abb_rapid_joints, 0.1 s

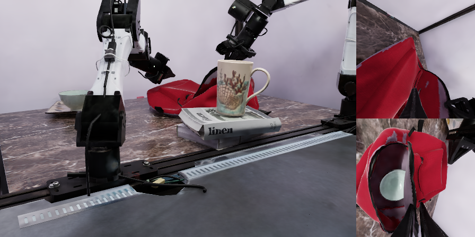R joints 41 88 72 -39 5 -71, 326 -162 171, 49 29 -82, 81 21 55, 14. L joints -32 139 111 0 39 -50, 493 -32 130, 25 -90 -37, -26 -43 87, 0. Camera -552 563 269, 83 -49 -25, -51 -86 -1
T_ROB_R: MoveAbsJ [41.5,88.1,72.2,-39.2,5.3,-70.5], vmax, fine, tool0;
T_ROB_R: g_MoveTo 13.7;
T_ROB_L: MoveAbsJ [-32.3,139.3,111.3,0.2,38.5,-50.0], vmax, fine, tool0;
T_ROB_L: g_MoveTo 0.0;

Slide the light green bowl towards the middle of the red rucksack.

T_ROB_R: MoveAbsJ [41.5,87.9,72.3,-39.5,5.3,-70.6], vmax, fine, tool0;
T_ROB_R: g_MoveTo 0.0;
